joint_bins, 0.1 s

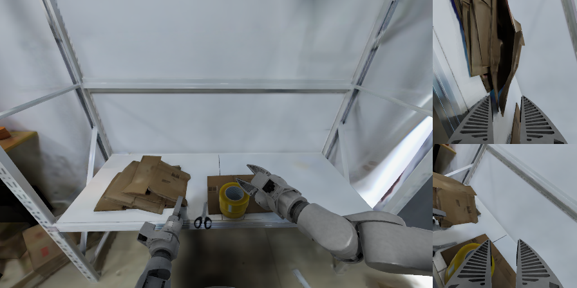R joints -31 -80 -55 -151 35 -31 -36, 519 -87 240, 87 38 -31, 49 -62 61, 54. L joints 78 -1 7 -102 -68 -7 0, 538 181 44, 97 -1 -24, 22 -33 92, 60. Base. Camera 42 25 673, 84 -1 -54, -1 -100 1

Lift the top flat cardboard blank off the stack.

128 128 128 128 128 128 128 114 125 128 128 131 128 128 128 129 128 128 128
